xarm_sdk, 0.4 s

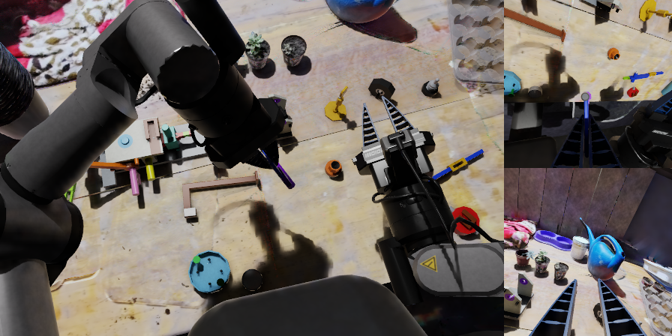R 407 -275 207, 99 1 -10, 5 -94 34, 27. L 345 -81 219, -23 -37 -90, 36 -89 28, 5. Camera 144 -7 841, 30 -6 -95, -21 -98 0
right.set_servo_cartesian([406.8, -274.9, 207.0, 106.3, -69.1, 75.5])
right.set_gripper_position(228)
left.set_servo_cartesian([344.7, -81.0, 219.5, 162.9, 19.6, 16.0])
left.set_gripper_position(40)

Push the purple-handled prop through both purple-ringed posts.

right.set_servo_cartesian([327.1, -209.9, 198.2, 73.3, -73.2, 118.0])
right.set_gripper_position(237)
left.set_servo_cartesian([345.1, -79.8, 218.9, 163.0, 19.6, 16.3])
left.set_gripper_position(0)
